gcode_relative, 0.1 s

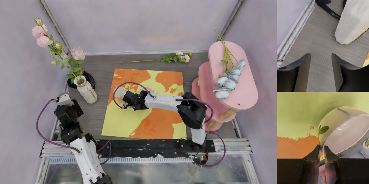R 262 -20 72, 47 -4 -88, 88 4 47, 8. L 191 402 171, 82 38 -43, 42 -91 0, 40. Camera -156 13 955, 49 2 -87, -1 -100 -3

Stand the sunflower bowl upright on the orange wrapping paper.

T1 G91 G1 X0.2 Y0.0 Z0.5 A0.0 B-0.2 C0.1 S0.3
T2 G91 G1 X0.0 Y0.0 Z0.0 A0.0 B0.0 C0.0 S40.4
